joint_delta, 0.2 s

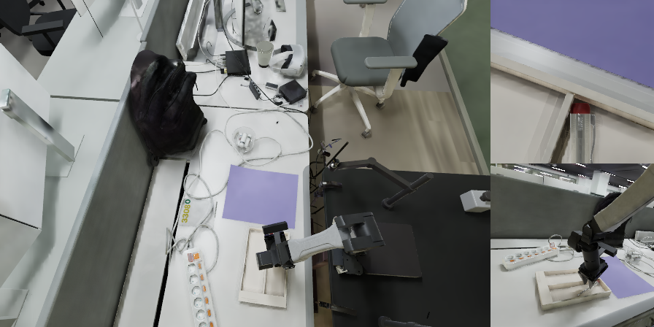R joints 14 106 55 -38 30 87, 300 27 26, 14 -48 -87, -96 -28 0, 28. Camera 415 208 1155, 2 -45 -89, -100 -6 0

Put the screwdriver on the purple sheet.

R493499483510501492501
